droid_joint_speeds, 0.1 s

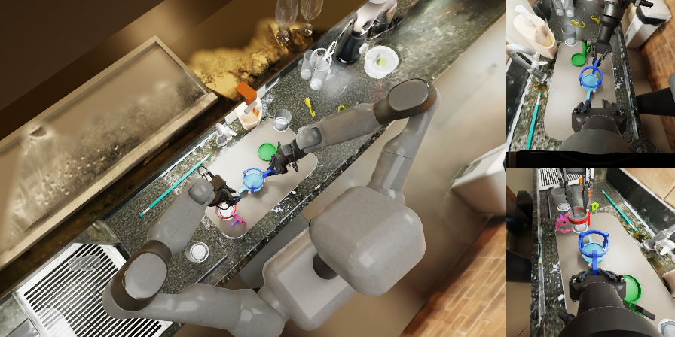R joints 72 40 -135 122 75 -12 -17, 360 -126 57, 11 48 -87, 97 -22 0, 12. L joints -72 -63 119 -113 -90 20 29, 354 41 136, -9 -43 -90, -99 -7 13, 35. Camera 132 133 1272, 23 -18 -96, -62 -79 0

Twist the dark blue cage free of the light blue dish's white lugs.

[-0.08, 0.02, 0.00, -0.04, -0.05, 0.06, -0.01, 1.00, 0.11, -0.09, -0.06, 0.01, 0.03, -0.01, -0.18, 0.60]
